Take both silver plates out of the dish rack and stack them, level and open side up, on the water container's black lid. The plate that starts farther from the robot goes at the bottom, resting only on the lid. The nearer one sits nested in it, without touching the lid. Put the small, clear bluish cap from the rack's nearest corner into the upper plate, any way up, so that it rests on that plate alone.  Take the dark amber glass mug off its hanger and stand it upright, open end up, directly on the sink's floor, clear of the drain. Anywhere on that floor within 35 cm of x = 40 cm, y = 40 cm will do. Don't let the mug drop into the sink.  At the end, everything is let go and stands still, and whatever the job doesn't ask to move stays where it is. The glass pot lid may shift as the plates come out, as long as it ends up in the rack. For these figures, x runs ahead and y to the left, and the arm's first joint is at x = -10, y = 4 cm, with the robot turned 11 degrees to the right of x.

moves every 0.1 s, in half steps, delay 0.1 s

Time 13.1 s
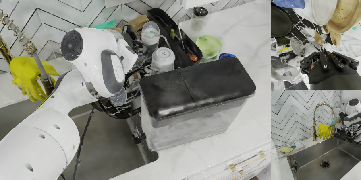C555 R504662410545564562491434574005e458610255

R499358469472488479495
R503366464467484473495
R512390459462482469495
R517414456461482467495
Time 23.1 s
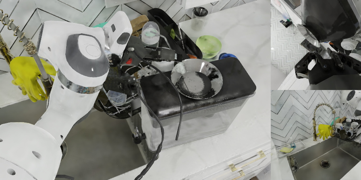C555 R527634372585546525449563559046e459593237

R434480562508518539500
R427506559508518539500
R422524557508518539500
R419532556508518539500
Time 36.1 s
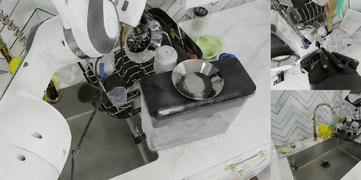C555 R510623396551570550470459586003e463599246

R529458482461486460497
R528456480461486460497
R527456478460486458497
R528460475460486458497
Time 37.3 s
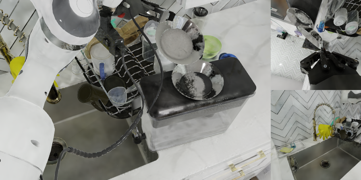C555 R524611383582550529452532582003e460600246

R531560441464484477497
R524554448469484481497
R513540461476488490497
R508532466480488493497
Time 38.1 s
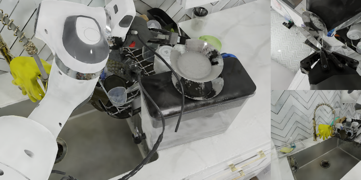C555 R531621373588539525455558568003e458594238

R508516477487492493497
R507514480487492493497
R506512483490492494497
R504508486492494498497
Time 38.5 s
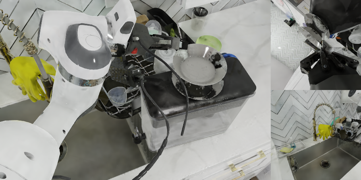C555 R533623371590536525456563564003e458592236

R500504488494496501497
R500500491
R498498492
R498500492
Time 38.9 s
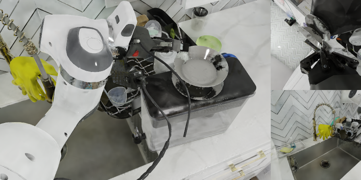C555 R533624370590536525456564563003e458592235

R498500492
R500500496
hold
hold
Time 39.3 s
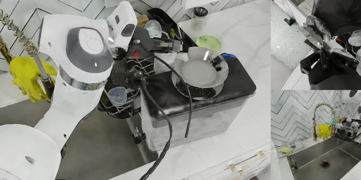C555 R533624370589537526455565561003e458591234

hold
hold
hold
R500508500505500502497
R502516499512500505497
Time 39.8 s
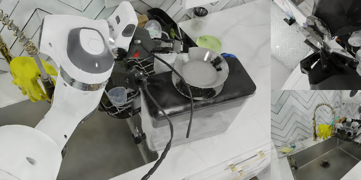C555 R533624369589538526455565561003e459591234

R503520498516500507497
R503518496513500507497
R502516495514502508497
R501516493514502508497
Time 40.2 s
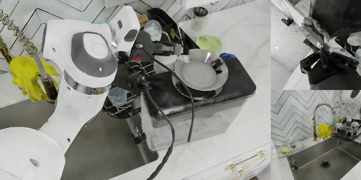C555 R534627370588538529452561563003e459590233

R502518495517502509497
R502518495517502509497
R502514495514502508497
R500508496508502507497
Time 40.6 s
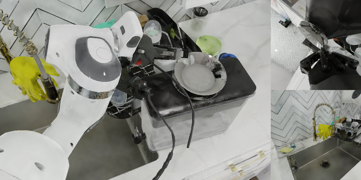C555 R534629369586540531451557566003e460589232

R500502496506502503497
R499498498505502502497
R499498498505502502497
hold
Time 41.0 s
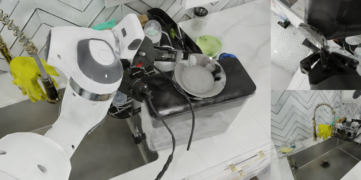C555 R534630369586540531450555567003e460589231

hold
hold
hold
R494486510500500500540
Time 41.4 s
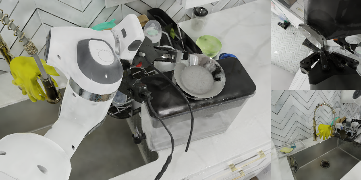C555 R534630369586540532450553568003e461589231

R487472518500500500540
R473460529500504509540
R459454534500510521540
R448462534497518531536
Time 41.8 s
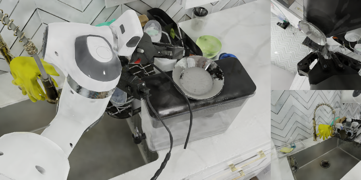C555 R532626370585542532449550569030e461589231

R442472535496522539527
R432500531496522541518
R425524530496522541509
R419550522496522541500
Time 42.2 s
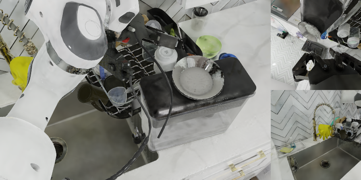C555 R523621372577558526446537576061e460591235

R412564519496522541500
R435558518494516531500
R433562515495518532500
R429568512497520536500
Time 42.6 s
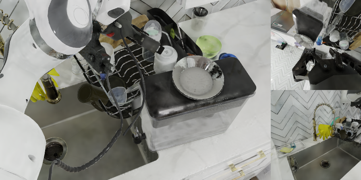C555 R512626372567572519447527580061e459595240

R441560513497516531500
R436568513498516533500
R431578511497518536500
R440574511498516533500
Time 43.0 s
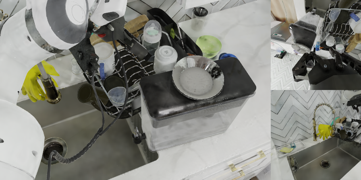C555 R503633372555582515451517585061e459598244

R440584511498516533500
R437592510497516536500
R440590508496514534500
R441598505497516536500
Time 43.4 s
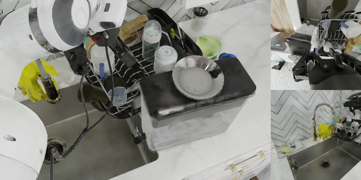C555 R496640372545589513455510589061e460599245

R443602504495516537500
R445602503497516536500
R457582506498510529500
R463574507498508524500
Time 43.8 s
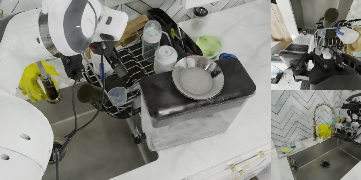C555 R490650372532594510460504592061e461600246

R464568506499508523500
R464566506499508523500
R466562505499508523500
R468554504498506522500
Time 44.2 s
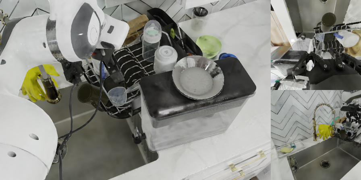C555 R487656372526596509464501593061e461600246

R471548505499506519500
R472546504498504517500
R472544504498504517500
R474544503499504519500
